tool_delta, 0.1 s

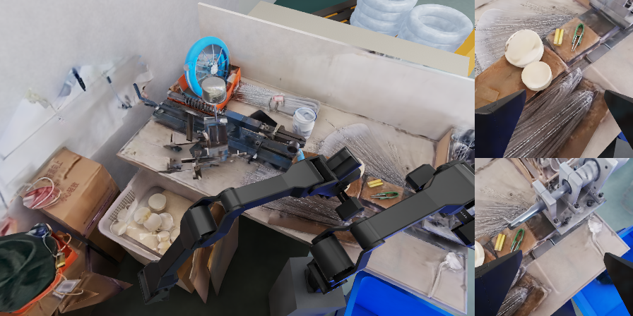R 502 638 288, 48 85 22, 42 -1 -91, 86. L 305 729 386, 61 74 28, 42 0 -91, 86. Camera 891, 1 83 56, 100 -1 0

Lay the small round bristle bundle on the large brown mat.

done
